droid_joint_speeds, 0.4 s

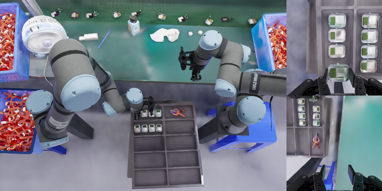R joints -16 -66 -138 -66 90 -20, 206 -236 135, 0 1 -100, 100 7 0, 55. L joints -155 -122 -136 -10 90 21, 58 43 -113, 1 -3 -100, -100 -7 0, 49. Camera -266 11 1134, 32 0 -95, 4 -100 1

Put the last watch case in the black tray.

[0.00, 0.00, 0.00, 0.00, 0.00, 0.00, 0.38, 0.00, -0.22, 0.01, 0.20, 0.00, 0.00, 0.61]
